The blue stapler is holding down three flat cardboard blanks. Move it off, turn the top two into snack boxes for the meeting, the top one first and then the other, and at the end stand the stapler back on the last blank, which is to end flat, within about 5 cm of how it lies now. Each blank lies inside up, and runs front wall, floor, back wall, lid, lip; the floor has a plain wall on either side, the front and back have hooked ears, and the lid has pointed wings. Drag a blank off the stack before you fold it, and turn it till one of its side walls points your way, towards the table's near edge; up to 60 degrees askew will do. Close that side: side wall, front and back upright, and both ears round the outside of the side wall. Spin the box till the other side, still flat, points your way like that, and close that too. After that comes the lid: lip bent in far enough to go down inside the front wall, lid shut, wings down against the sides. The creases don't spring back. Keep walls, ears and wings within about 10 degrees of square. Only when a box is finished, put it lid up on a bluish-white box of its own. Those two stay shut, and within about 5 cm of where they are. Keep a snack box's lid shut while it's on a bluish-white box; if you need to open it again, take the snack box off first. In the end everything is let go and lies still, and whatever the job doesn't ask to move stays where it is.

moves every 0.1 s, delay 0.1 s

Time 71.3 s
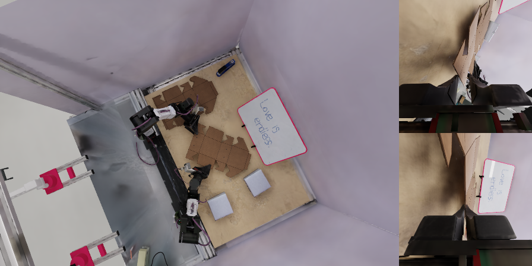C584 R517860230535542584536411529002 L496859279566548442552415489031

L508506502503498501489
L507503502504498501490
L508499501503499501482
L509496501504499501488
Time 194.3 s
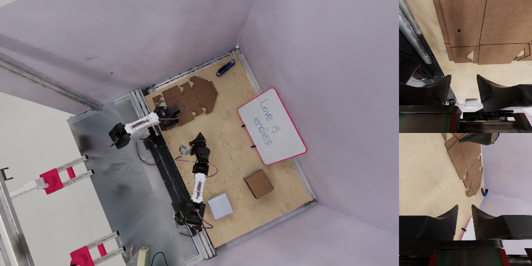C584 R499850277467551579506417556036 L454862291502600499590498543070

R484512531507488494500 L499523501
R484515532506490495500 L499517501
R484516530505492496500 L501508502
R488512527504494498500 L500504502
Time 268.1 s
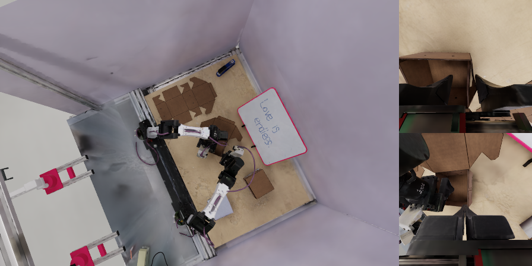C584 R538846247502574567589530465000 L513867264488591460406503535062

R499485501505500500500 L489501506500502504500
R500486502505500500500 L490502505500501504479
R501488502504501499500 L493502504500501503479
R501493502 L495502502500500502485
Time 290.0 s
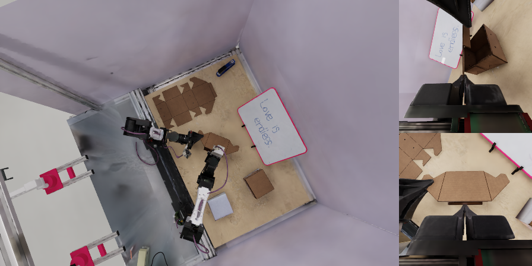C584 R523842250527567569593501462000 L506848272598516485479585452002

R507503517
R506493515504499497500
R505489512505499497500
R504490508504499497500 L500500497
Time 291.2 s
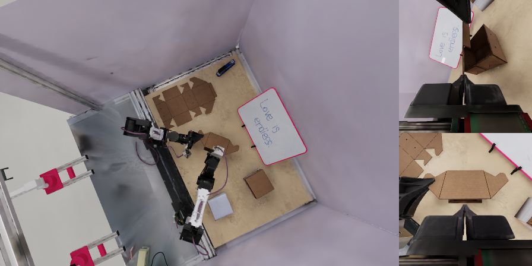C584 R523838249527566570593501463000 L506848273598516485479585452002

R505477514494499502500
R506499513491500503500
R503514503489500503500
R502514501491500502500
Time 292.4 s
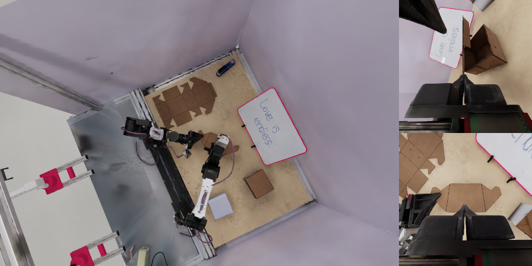C584 R527830260525573564593501463000 L506848273598516485479585452002

hold
R501501498
R501500498
hold
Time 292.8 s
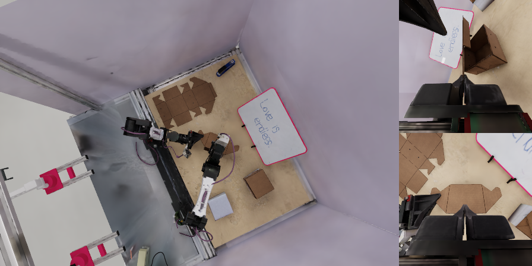C584 R527831261524573563593501463000 L506848273598516485479585452002

hold
hold
hold
hold
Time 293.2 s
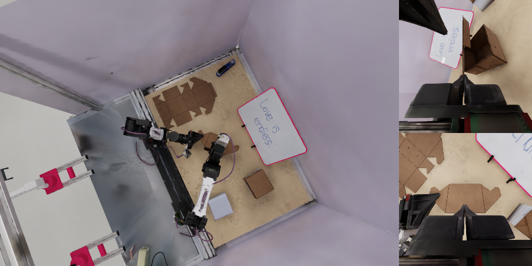C584 R527831260525574563593500463000 L506848273598516485479585452002

hold
L499500500500500500516
L499500500500500500516
L500500500500500500514
hold
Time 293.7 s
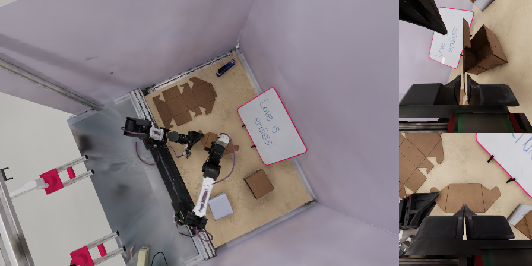C584 R528831260525574563593500463000 L506848273598516485479585452016

hold
hold
hold
L500500500500500500518
L500500500500500500518
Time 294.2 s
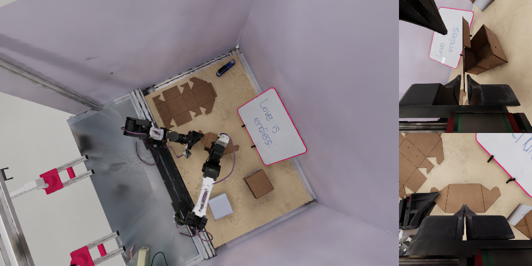C584 R528831260525574563593500463000 L506848273598516485479585452019

L499500500500500500513
hold
hold
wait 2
L499501501500500500513
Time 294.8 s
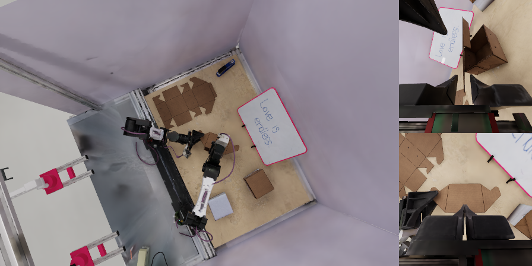C584 R528831260525574563593500463000 L506848273598516485479585452034

L498501501500500501513
L485502505500500505509
L472504508501501510500
R501508503499500500500 L458508512502502516500
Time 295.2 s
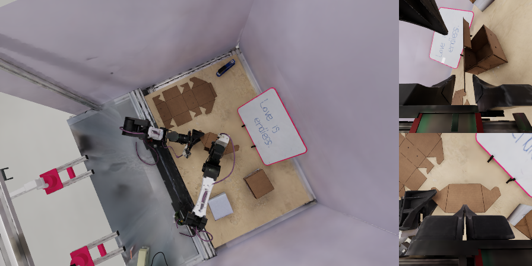C584 R528831260525574563593500463000 L505846273598515485479585452047

R503517506 L450522516504503523500
R503517506 L461540512505503526500
R503529507499500501500 L471556505508506530500
R503539506499500502500 L481557500510509531500
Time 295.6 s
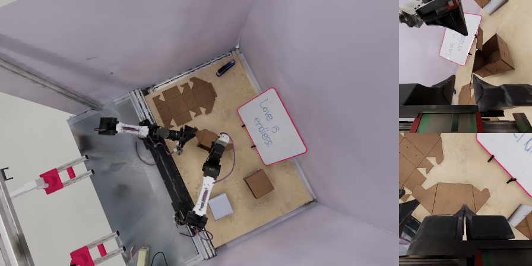C584 R528832261524574563593500463000 L496834277598511486484586451047

R501548502500500504500 L487540500513513524488
R499553498500500506500 L493515500515516514488
R498548497502500507500 L497503497517520508483
R498540499505500508500 L498500494518523505491
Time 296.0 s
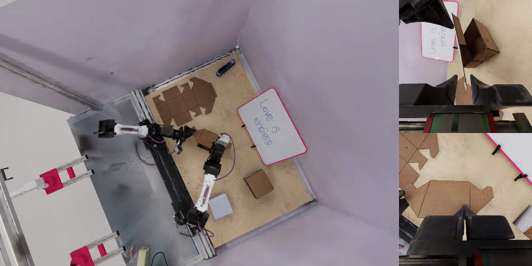C584 R528844260522576561593502463000 L492846279591537481459584464035

R498533502507500509500 L499500493518522504486
R498529503507500511500 L500502492516520503492
R498521504506500509500 L502503491514517503491
R497515504504500506500 L504507492511514504500
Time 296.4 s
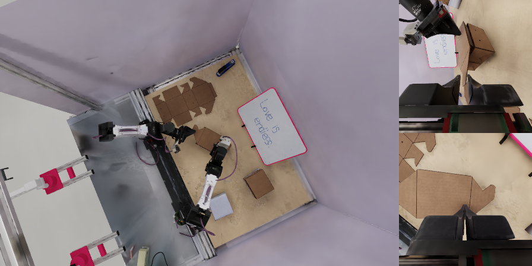C584 R529853259516575564592511463000 L492844278587541473454587485020

R495508503502500504500 L506508494510510505494
R494503502501500504500 L508508494509508505500
R497494500501500507500 L510507494508507504494
R500485499501500510500 L511506493508506504500
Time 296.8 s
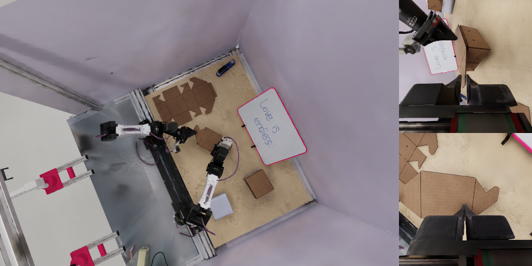C584 R529853259514574566592515464000 L494845277583547470450586497013

R515482496503500514500 L512506494507505503495
R528485492504500516500 L512504496507503502500
R529495489503499517500 L511502498506502501500
R526508488501498517500 L512500498506502500500
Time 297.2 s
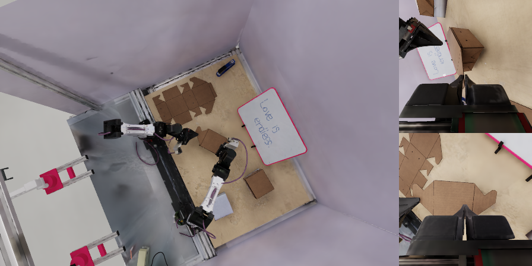C584 R537845259509571570590525463000 L497848275579553469445583504007

R517514491501496516500 L512500498505502500500
R513514493501495514500 L511501498505502500500
R506511496501494511500 L508501499504501500500
R506508498502495508500 L507500499504501500493
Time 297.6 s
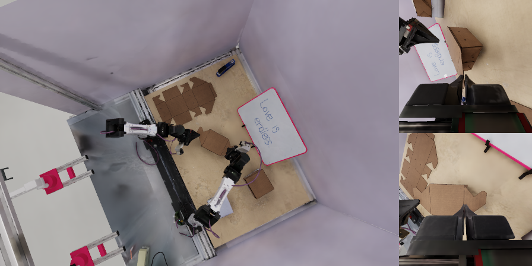C584 R546847256502570571585536462000 L499849274578555470444583507007

R504508498502495507500 L507500499503501500493
R504509498501496506500 L507500499503502500500
R503510498500496506500 L506502499503501501500
R503510498500496505500 L504503499502501501500
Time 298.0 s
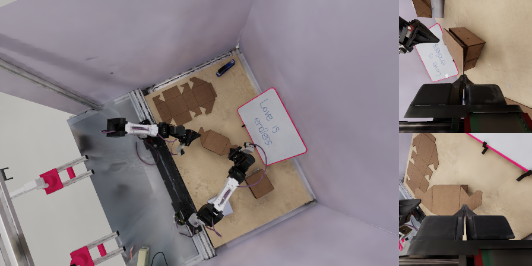C584 R550847256497568573583542464000 L500848274578555471445583509002

R501509498500496505500 L504503499
R501509497500497505500 L504503499502501501498
R502509497500497505500 L504503499502502502498
R500509498500497504500 L503503499502502502498
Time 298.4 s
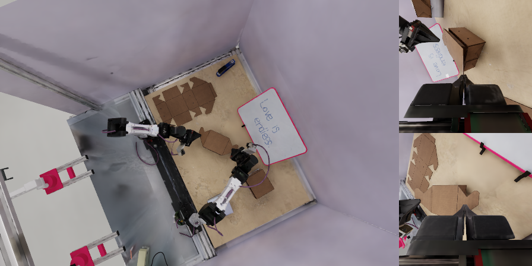C584 R553848255495567574582545465000 L501848273578556471445583511002

R497508499500497503500 L502503500
R494508499500497503500 L501504499
R493507500500497503500 L500504499
R494507500499497503500 L500504498
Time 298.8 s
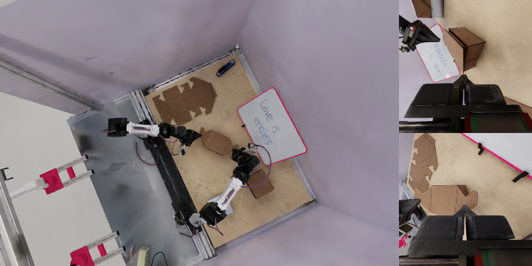C584 R554848255494567574582546465000 L502848273578556471445583511002

R494507500499497502500 L499504499
R495507499499498502500 L499504499
R496505499 L498504499
R496503500 L498503498
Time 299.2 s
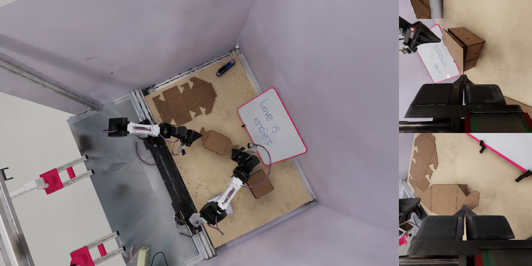C584 R554849255492567574582547466000 L502848273577557471445582514002

R497503499 L498503498
R498503499 L498503498
R499503499 L498503499
R499503499 L498503499
R498503499 L498503499
R499503499 L498503499
R499502499 L498503499
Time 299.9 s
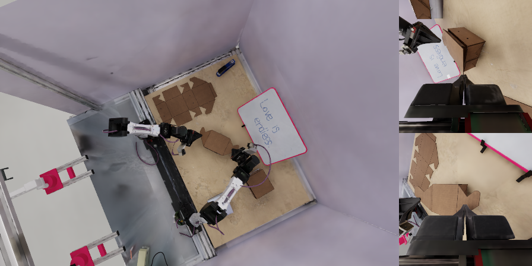C584 R553849255491567574582547467000 L503848273577557471445582514001

L498503499
L498503499
L498503499
L498503499
L498503499
L498503500
L498503500
L498503500
L498503500
R500490500497501494500 L485503506
R500480500494502488500 L471503512
R501478499494502487500 L470504513
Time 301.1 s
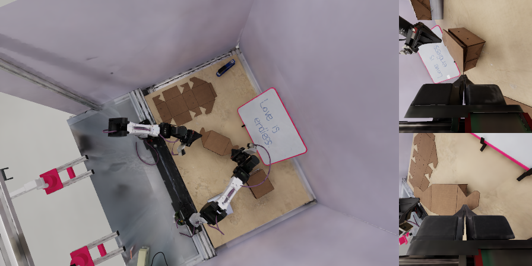C584 R553851254492569572581546465000 L501848273577556470445582513001

R501462503494502480500 L470505516
R503448504495503475500 L475506515
R505439504496504473500 L483504512503500499499
R505436503497503473500 L488506510504499500499
